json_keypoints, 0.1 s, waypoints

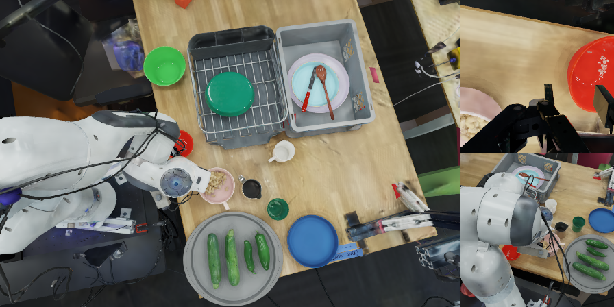R 306 65 122, -8 27 -96, -23 93 29, 42. Camera 442 -86 1114, 3 15 -99, 98 -18 0
{"arm": {"points": [315.5, 31.6, 237.0, 313.0, 35.9, 113.2, 298.5, 93.3, 130.9]}}

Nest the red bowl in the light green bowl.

{"arm": {"points": [324.7, 40.8, 236.5, 322.4, 47.7, 112.7, 308.6, 105.2, 131.8]}}
